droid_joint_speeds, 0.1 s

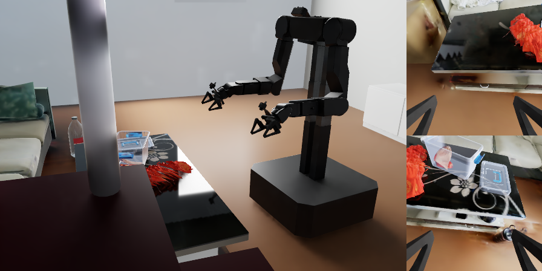R joints -6 9 -1 -86 1 1 34, 608 -281 260, 84 -10 -53, -1 -99 17, 99. L joints 7 -10 1 86 0 -1 -35, 613 285 268, 84 10 -53, 1 -99 -17, 99. Torso joints 100. Base. Camera 1493 1573 820, -40 -85 -34, -91 42 0

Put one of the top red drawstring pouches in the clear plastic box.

[0.00, 0.00, 0.00, 0.00, 0.00, 0.00, 0.00, 0.01, 0.00, 0.00, 0.00, 0.00, 0.00, 0.00, 0.00, 0.01, 0.000, 0.048, -0.005, 0.03]
